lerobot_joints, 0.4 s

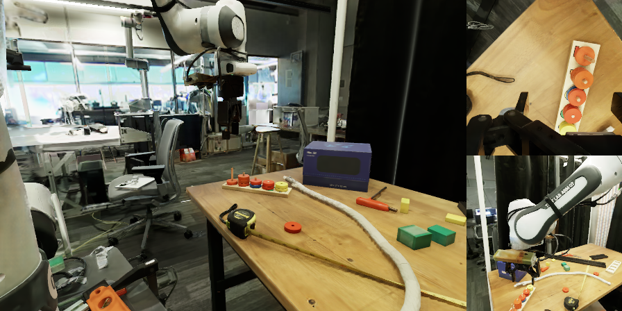R joints -3 10 29 -121 -4 130 84, 514 244 173, -1 4 -100, 84 55 2, 81. Camera 63 -306 276, 63 75 -21, 76 -65 -2
{"j1.pos": -3.1, "j2.pos": 9.6, "j3.pos": 28.7, "j4.pos": -120.6, "j5.pos": -3.7, "j6.pos": 130.0, "j7.pos": 83.9, "grip.pos": 100}

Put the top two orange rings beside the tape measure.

{"j1.pos": 0.8, "j2.pos": 19.2, "j3.pos": 26.1, "j4.pos": -113.3, "j5.pos": -11.2, "j6.pos": 130.9, "j7.pos": 95.1, "grip.pos": 100}
